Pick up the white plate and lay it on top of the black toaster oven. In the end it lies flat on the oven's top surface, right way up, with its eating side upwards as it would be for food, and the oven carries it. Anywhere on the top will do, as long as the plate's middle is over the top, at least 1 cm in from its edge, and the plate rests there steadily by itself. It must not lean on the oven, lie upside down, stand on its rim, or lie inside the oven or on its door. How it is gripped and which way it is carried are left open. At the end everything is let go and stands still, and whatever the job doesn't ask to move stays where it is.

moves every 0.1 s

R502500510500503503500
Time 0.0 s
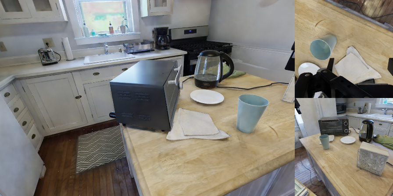C527 R572517320512597521428523434088e658439232

R505500521499506506500
R508501535498509510492
R511502545498512513492
R510503544498512513493
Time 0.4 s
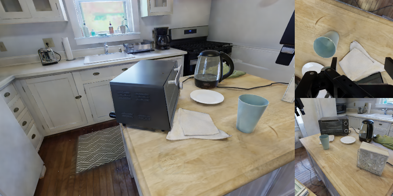C527 R575517329505598520421516441080e658439234

R509504544497512513495
R508504544497511514494
R507503542497510513494
R508504544497510514495
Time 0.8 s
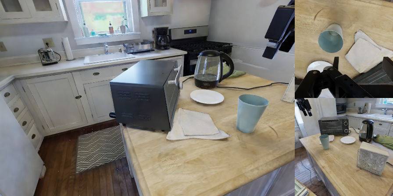C527 R578518341495598518413505451074e656437237

R507505545498511514495
R506504543498510513500
R507505545498511513495
R507506547498511514495
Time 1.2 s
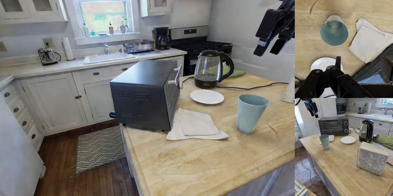C527 R581520353484597517408492462066e654435242

R506505545498510513495
R507506547498510513494
R507507549498511514494
R507507547498510513495
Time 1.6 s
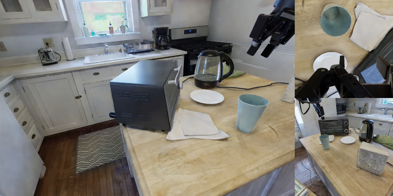C527 R584523365473595518406478473058e652433249

R508510549498511513495
R507512550498511513495
R506512547498510512495
R505515548498510512495
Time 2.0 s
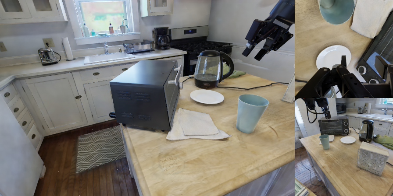C527 R587527377463591519407466486052e649432258

R504517549498511513495
R504517546499510512495
R505521546499511512494
R505524546499511512494
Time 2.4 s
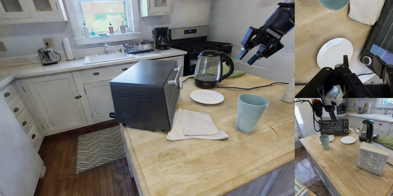C527 R589533388454586522412453498044e644431268

R504524543500510511495
R505528542500511511495
R505531542500511511495
R505530539500511510500
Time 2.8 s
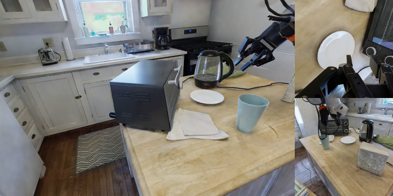C527 R591541395446580526418443508036e639432277

R505534538500511511494
R504537536500511511494
R503535532500510511500
R503538529499510512500
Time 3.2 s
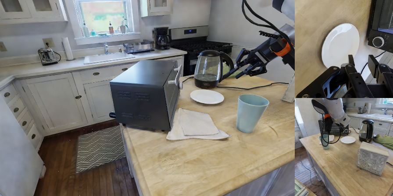C527 R592553404441574532428434520030e631436289

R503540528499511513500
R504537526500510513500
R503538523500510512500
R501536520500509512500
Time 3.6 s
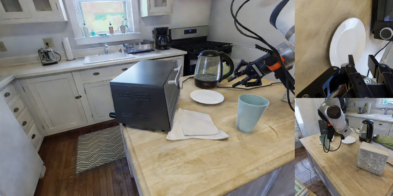C527 R594565408436567538439426529030e625440300

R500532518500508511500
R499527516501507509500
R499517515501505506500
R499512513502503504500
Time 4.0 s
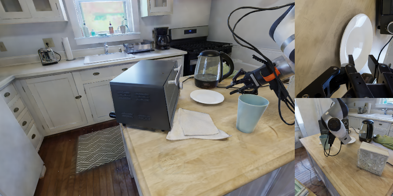C527 R594574409435563541447423534030e622445307

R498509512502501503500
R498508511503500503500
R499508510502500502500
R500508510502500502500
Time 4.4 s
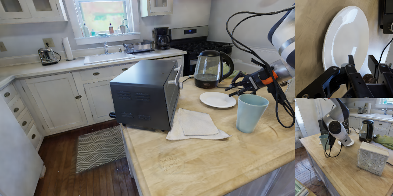C527 R594577410434563542448422535030e621447309

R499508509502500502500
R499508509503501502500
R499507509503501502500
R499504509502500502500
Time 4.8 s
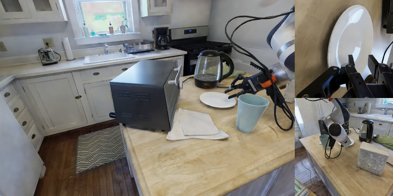C527 R594580410434563542448422535030e620449311

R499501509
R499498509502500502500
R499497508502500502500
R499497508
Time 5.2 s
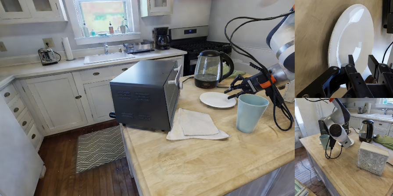C527 R594581411434562542448422534030e620449312

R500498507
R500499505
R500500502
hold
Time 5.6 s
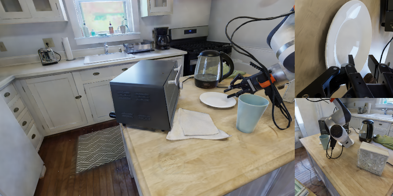C527 R594580412433561543449420533030e621450313

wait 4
R506498495
R511496490
R517495485500499500500
R520494480
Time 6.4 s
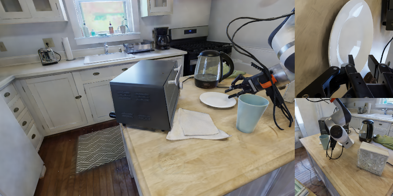C527 R595581412433561543449420533030e621450313

R520492477500497500500
R517490477500497500500
R513489477499496500500
R509492479499497501500
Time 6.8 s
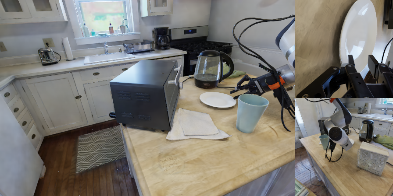C527 R601581409433560544449420532030e623449312

R507495480499497501500
R506498481499497500500
R506500481499497500500
R505499483499497500500
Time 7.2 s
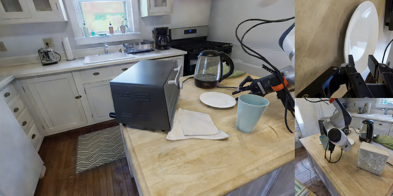C527 R602582407433560543449420532030e624448312

R504498485499497500500
R504496487
R503496488
R503496488
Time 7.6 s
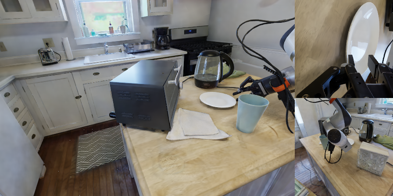C527 R602582407432560543449420531030e625448312

R503496488
R502495490
R501494493
R500495495
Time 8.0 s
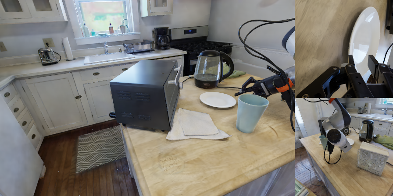C527 R603582404432561541448420531030e625448311

R499496498
R499499499
hold
R499502501
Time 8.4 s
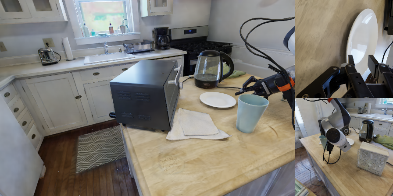C527 R603580404431560541448420531030e626447310

R499502501
R499502501
R499502501
R500502501
R500502502
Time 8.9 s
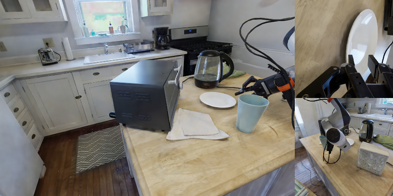C527 R603580403431560541448420531030e626447310

R501502502
R501502502
R501502502
R501502502
R501502502
R501502502
R501502502
R501502502
R500504502
R500507502
R500509502
R499511502
R499511502
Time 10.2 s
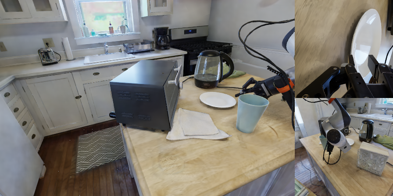C527 R604583403432561540448421532030e625448311

R498511503
R497510503
R497509504
R496508504502501502500
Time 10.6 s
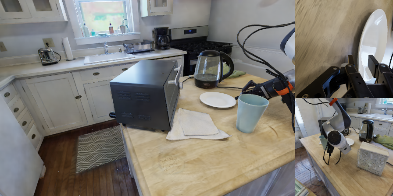C527 R604586403433563539447422533030e624449313

R496508504503501502500
R495508505503501502500
R496509505504500502500
R496512504503500502500
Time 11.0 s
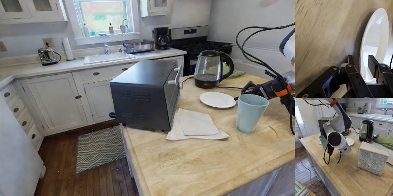C527 R604587403432562539448422533030e623450314

R497515502503500501500
R500500500500500500500
R500500500
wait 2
R494504504
R487508507
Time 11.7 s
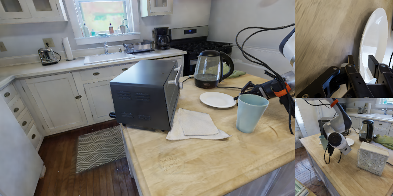C527 R603587404432561539448421533030e623451315

R482508511
R480508513
R485507511
R490507508
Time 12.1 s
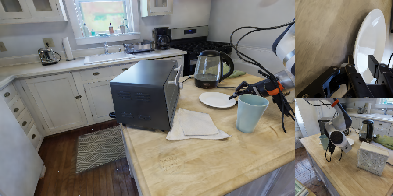C527 R598587407431561538448421532030e622452316

R495505505500502500471
R498504503500502500471
R500500502500502500473
R500495502501502500483
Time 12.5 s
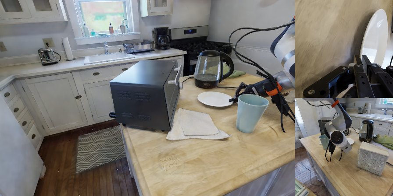C527 R598588407431562538447422533007e622452316

R501483502501502500492
R503473500501502500495
R506454498501502500495
R510439494
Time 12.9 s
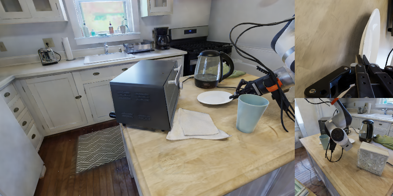C527 R598583408432562538447422533004e623450313

R513430489
R513425483
R508442482
R503461483
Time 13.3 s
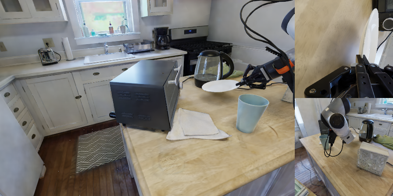C527 R603566408433563539447422533003e628442303

R499480484
R498491486
R498495489
R498494491
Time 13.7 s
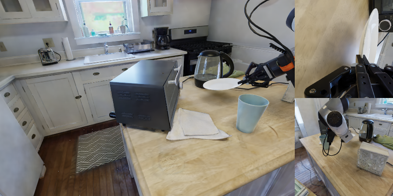C527 R603564406432562539447422533003e630440300

R498492493
R499492495
R500493497
R500496499
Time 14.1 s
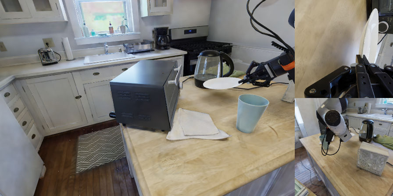C527 R602562405432562540448421533003e631439298

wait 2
R501503501
R501503501
R500503502
R500502502
R500502502
R500502502
R500502502
R500502502
R500502502
R500502502
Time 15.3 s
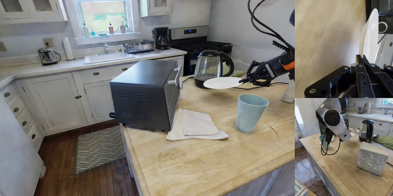C527 R602562404432561540448421533003e631438297

R500502502
R500501502
R500500502
R500499502
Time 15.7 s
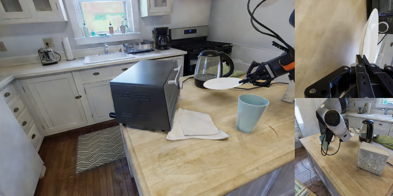C527 R602562404432562540448421533003e631439297

R500499502
hold
hold
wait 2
R499487500500498500497
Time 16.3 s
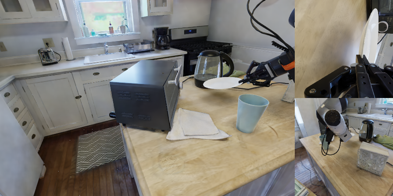C527 R602562405432562540448421533003e631438297

R498474500500496501497
R491452500500494502497
R484432498500493504497
R472421496501492505497
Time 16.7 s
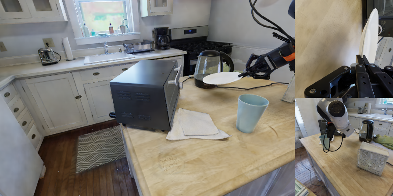C527 R600553407431563535444422528003e633437294

R462418494501491506497
R451425492500490506497
R444433492499490506497
R444449493498491505497
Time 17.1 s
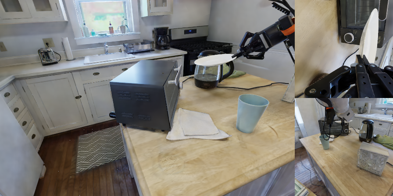C527 R589533407426560530444420521003e636434286

R448461494498492504497
R452470495498493503497
R466479495498495503497
R466482497498495503497
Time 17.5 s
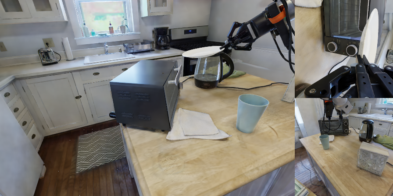C527 R574523406422558525444419516003e634434284

R463484498498494503497
R456483499497493503497
R463488500497495502497
R461491501497495502497
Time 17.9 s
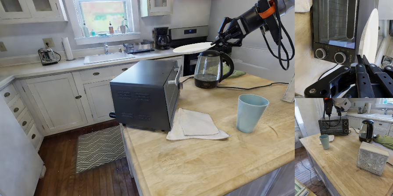C527 R563519406420557520445418512003e632434286

R458493501497494502497
R453493502497493502497
R462494502497495502497
R460497503498495502497
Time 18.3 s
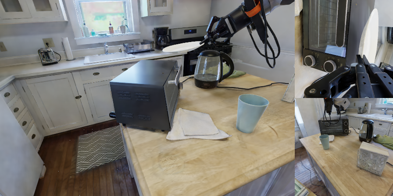C527 R552517406419557516444418509003e628436289

R457499503498495502497
R451499503498494503497
R460499503497495503497
R458502504497495504497
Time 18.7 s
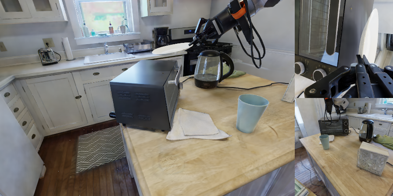C527 R542518406419557512443418505003e624437292

R457506505497495504497
R451508505497495505497
R459505505497496505497
R461512505498496505497
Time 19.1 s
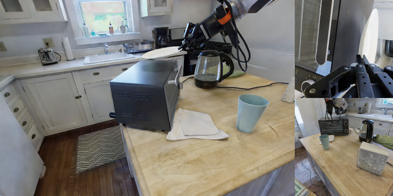C527 R530522407418557507443418503003e618441298

R465515505498496505497
R467517504498496505497
R469516504499496505497
R474510504499496505497
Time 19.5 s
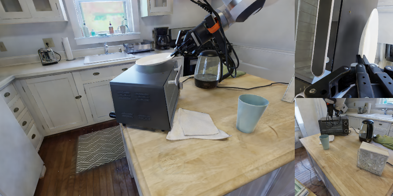C527 R523528407418557503443418502003e614445302

R480508503499497505497
R485506503499499505497
R488505502500499505497
R490504501500500505497
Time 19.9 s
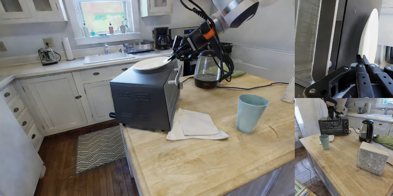C527 R520533408417556502444417501003e612448305

R490504501500500504497
R491504501499500504497
R491504501499500504497
R491506501499500504497
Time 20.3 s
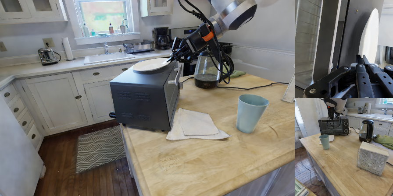C527 R519534408417556502444417500003e611448306

R492505501499500504497
R493505501499500503497
R494504501
R494504500
R495504500
